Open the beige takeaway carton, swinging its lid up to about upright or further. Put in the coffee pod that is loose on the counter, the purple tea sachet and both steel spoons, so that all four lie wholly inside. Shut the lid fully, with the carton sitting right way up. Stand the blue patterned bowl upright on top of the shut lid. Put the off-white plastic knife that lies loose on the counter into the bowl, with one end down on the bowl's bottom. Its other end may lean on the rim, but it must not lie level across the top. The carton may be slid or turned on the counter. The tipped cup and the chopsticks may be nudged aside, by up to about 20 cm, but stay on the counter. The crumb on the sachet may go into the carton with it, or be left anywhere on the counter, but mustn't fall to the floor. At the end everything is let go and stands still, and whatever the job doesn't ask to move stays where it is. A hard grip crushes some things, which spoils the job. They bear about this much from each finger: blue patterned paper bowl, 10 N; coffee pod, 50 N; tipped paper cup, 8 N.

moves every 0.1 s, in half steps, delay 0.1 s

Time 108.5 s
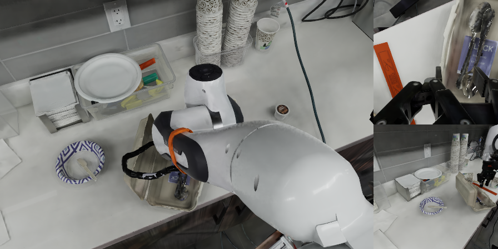C558 R515701346501600491400500497046e540574253

R641468617500442502500
R640474622500442502500
R638478624500442502500
R640486624500442502500
R642490625500444502500
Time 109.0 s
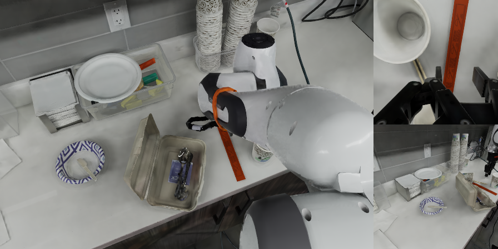C558 R544696368503600496407501462046e543576265

R646498625500444504500
R646502625502444504500
R638508622503448506500
R625512617501452508500
R593526596501464508500
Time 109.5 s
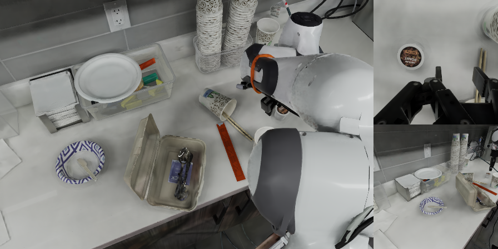C558 R575698389504600499426503433046e548581283

R565540574501476508500
R527528550499486508500
R501510534501494506500
R486490525503496506500
R480478518503498506500
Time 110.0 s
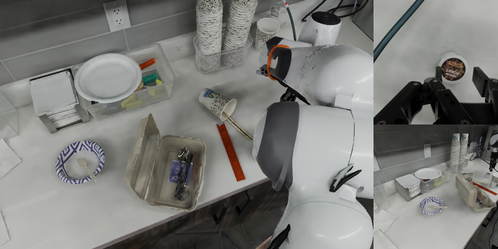C558 R589706398503600498435501424046e553589296

R479476514503498506500
R477478512503500506500
R480482506
R484486501
R492490497
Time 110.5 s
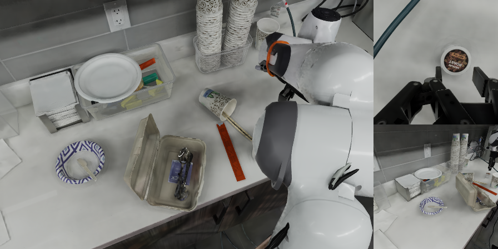C558 R587704400501600500435501424046e553589296

R497494494
R503496494
R503498494
R501500494
R500502496
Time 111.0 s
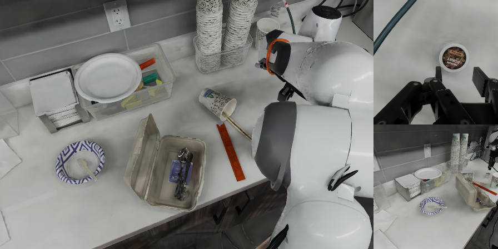C558 R586703400501600500435500424046e552589296

R498502496
R498502496
R498502496
hold
hold
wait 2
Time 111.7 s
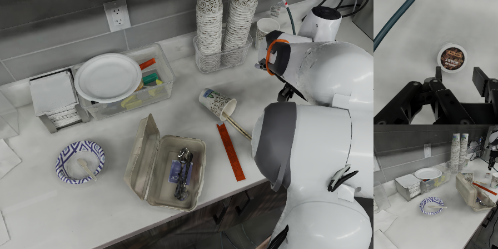C558 R586703400501600499435500424046e552589296

hold
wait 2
R504520502502500500520
R506538499502500500520
R508556499502500500518
R510568501502500500509
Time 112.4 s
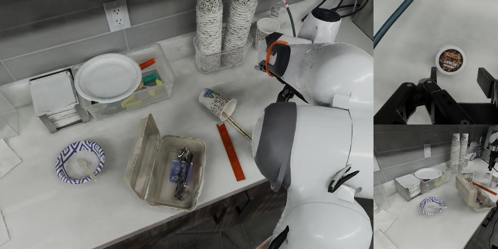C558 R586705398501600499435500424061e552589296

R511574505
R513574509
R511562511
R511550513
R509532513
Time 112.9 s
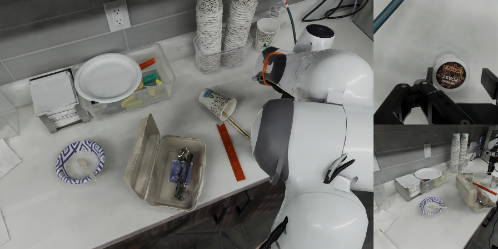C558 R586716397501600499435500424066e553591299

R509520515
R509512513
R509510513
R509510513
R509510513
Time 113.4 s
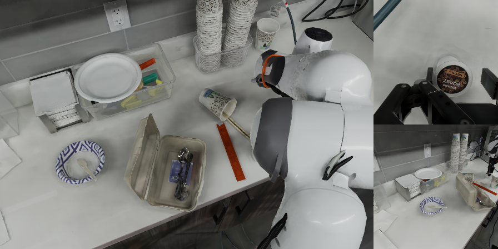C558 R587718397501600499435500424066e553592300

R507510511
R503508510
R499506510
R497502510
R499498508
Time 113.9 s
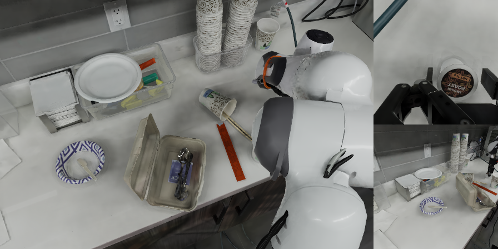C558 R588719398501600500435501424066e554593301

R500498504
hold
hold
hold
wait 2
R498498498498500500460
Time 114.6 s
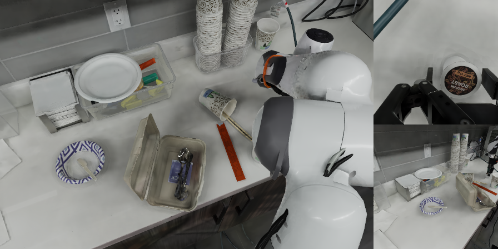C558 R588719399501600501435501424066e554593301

R498498498498500500460
R498496498498500500460
R500494498498500500460
R497470494498500500460
R493444493498500500460
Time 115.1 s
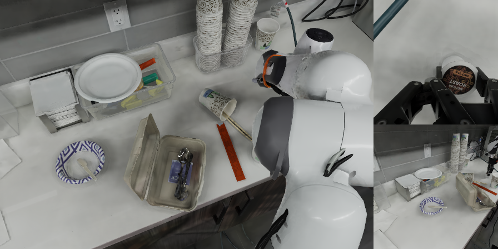C558 R588719399501600501435501424044e554593301

R487406487498500500460
R482374480
R452364458498494500490
R426366439498488498490
R389402410498482496490
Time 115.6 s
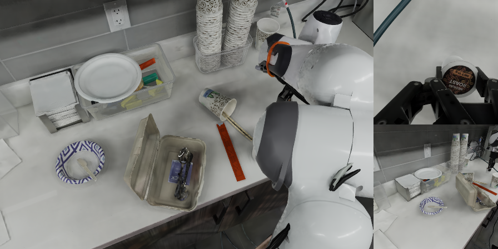C558 R584703399499600501436500423044e552588294

R363438384497476494490
R347468366497474494490
R344482358497474494490
R348488359499476494490
R357492363503476494490
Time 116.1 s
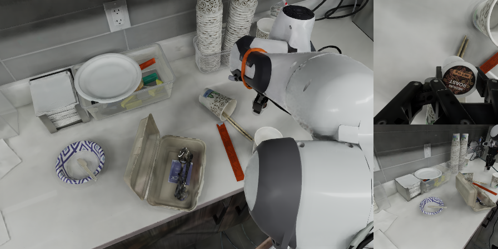C558 R560693386497600499449498414044e546579278

R363496368505478493490
R367502370507478493490
R372506371507480493490
R372510375507480493490
R374514377508482495490
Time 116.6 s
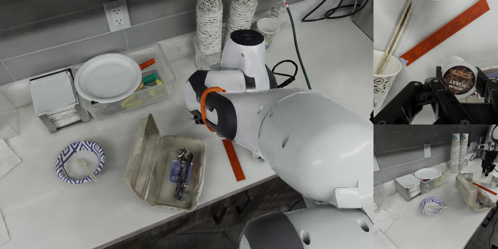C558 R531693365498600497465496407044e542575260

R374516379508482497490
R374518381508482499490
R373518383508484499490
R384534394508486501490
R397550405508490501490
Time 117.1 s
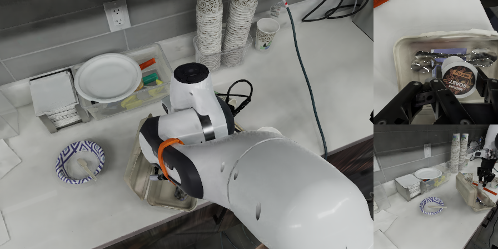C558 R502696342501600497481497402044e540574247

R429574430506494501490
R457592450
R477594470
R484590481
R489574491
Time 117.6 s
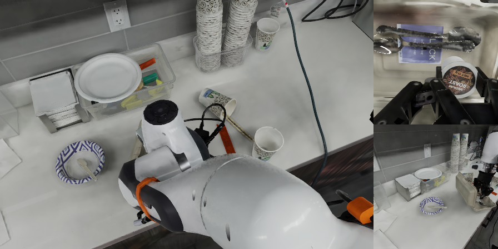C558 R490709331501600499487499401044e538574248

R493558495
R496538496
R500520498
R502510498506504499490
R502504498506504497490
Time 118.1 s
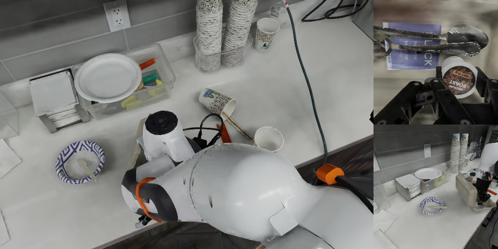C558 R489718330499600498486497401044e535575257

R502504498506502497490
R502504498
R504504498
R504502496
R504502496
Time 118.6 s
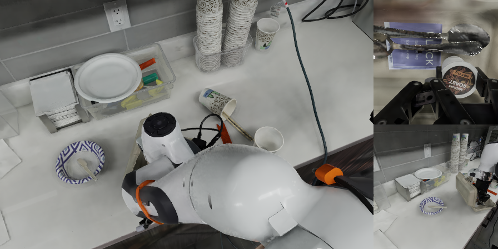C558 R488718330500600499485499401044e535575257

R504502496
R504502496
R504502496
R504502496
R504502496
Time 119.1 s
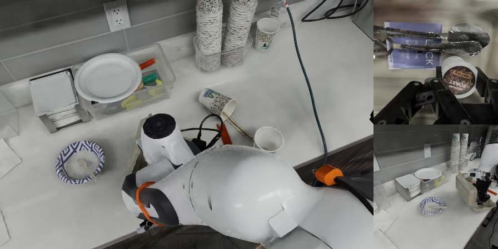C558 R488718330500600500485500401044e535575256

R504502496
R504502496
R504502496
R504502496
R504502496
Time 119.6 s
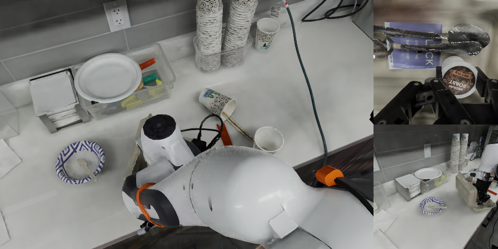C558 R488718330500600501485501401044e535575256

R504500496498500500520
R504500496498500500520
R504498496498500500520
R500494500500500500513
R499460508
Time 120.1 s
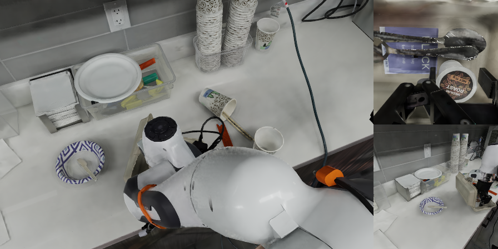C558 R490719329501600499485500401062e536575255

R499430510
R505392512
R507362511
R504340526
R502330538
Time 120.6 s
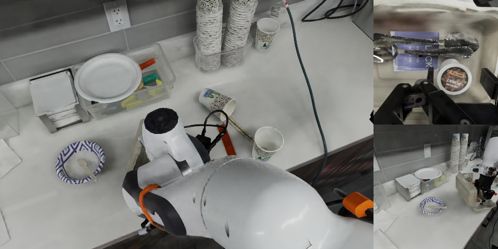C558 R492709330502600500484501401064e539574247

R501328550499498506500
R499332556498496504500
R473348559496496504500
R447362561496496502500
R404402551496494500500
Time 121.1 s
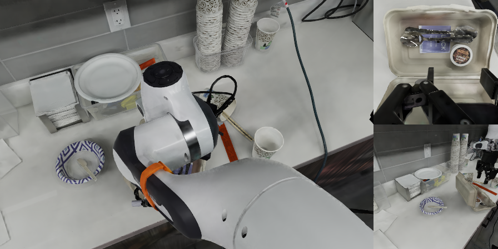C558 R492681338500600502482502402064e544575237

R369440540496496500500
R342472531494496499500
R329490524492498499500
R346514524492498499500
R364532527494498499500
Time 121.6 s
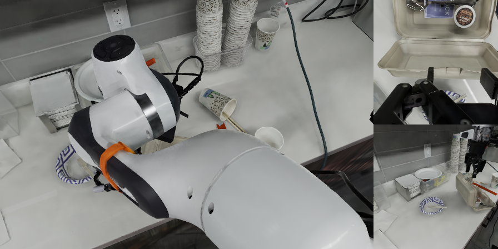C558 R470672342499600503484503401064e539574246

R408560527
R440580528
R488570523
R522554516
R557516507
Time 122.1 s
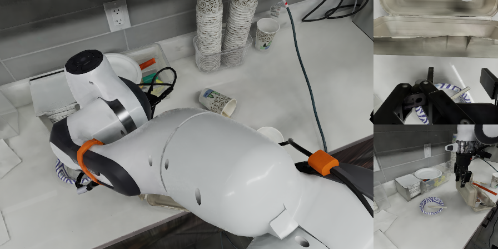C558 R458684343501600500485500401064e532575259

R581486503
R596470497
R604464492505498506500
R607472484503498506500
R607484480503496506500
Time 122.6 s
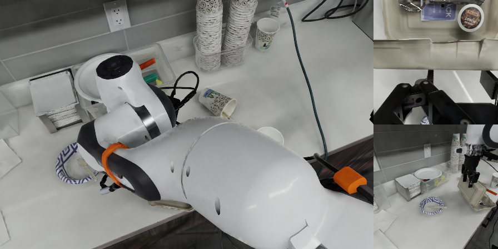C558 R472688343503600499483500401064e536575255

R602500478501496506500
R596514479501496508500
R589530484503496508500
R581542486503496508500
R567538482503496508500
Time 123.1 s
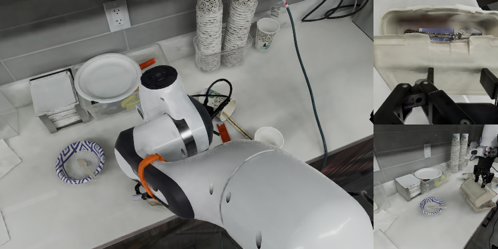C558 R494692338503600499483499401064e542574244

R556532477505496508500
R529486483505496508500
R507442491505496508500
R496434502507498507500
R494444505503498506500
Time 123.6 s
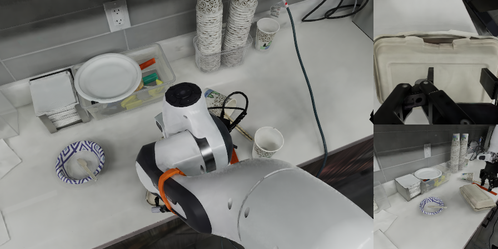C558 R503698334503600499483499401064e545575239

R494462503
R492474501
R492480503
R492482503
R492482505
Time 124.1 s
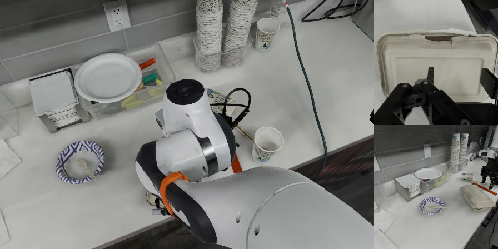C558 R503693334502600501483501401064e546576235

R497484506
R499490506
R500496504
hold
hold
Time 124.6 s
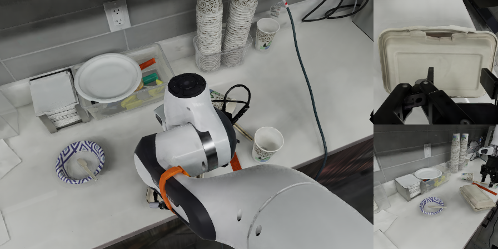C558 R502690334500600500484500401064e546576234

hold
hold
hold
R474506500506504497464
R448510499512508495464
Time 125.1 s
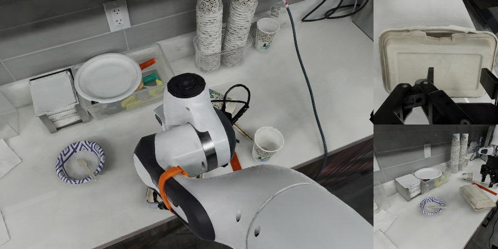C558 R502690334500600500484500401063e545576234

R401516499523516490466
R366522504531522487476
R340528507537526485486
R326530510541528482495
R319532517541528484500
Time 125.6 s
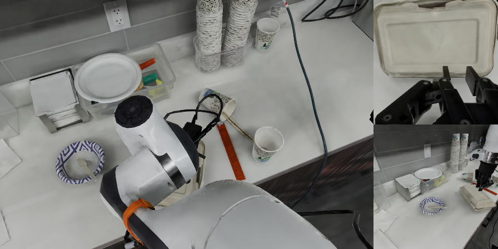C558 R486692332507599511477513404027e541576235

R313534519541530486500
R307534522539530490500
R305536520537532491500
R301536518535532493500
R295540519533534493500
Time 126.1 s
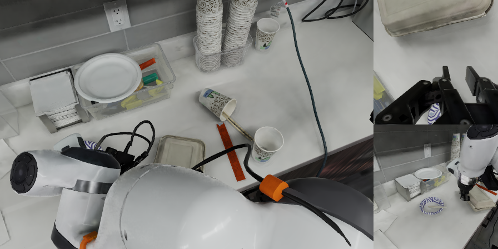C558 R456695331525590537467543416028e528576253

R293548515533534493500
R292556509533534491500
R302568508533532489500
R312574507535532487500
R358588507527524489500
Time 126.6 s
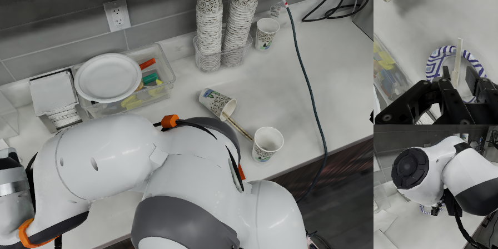C558 R420698332540577550457564437028e502595285

R400596507519518492500
R441574512514512497500
R465542515512506499500
R475514514510502501500
R481500508512500501500
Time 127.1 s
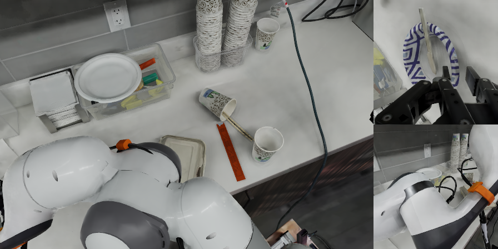C558 R407712333549571550455570445028e483615288

R482498502512498501500
R484502497510498501500
R486506497510498501500
R492506499508498499500
R496504502
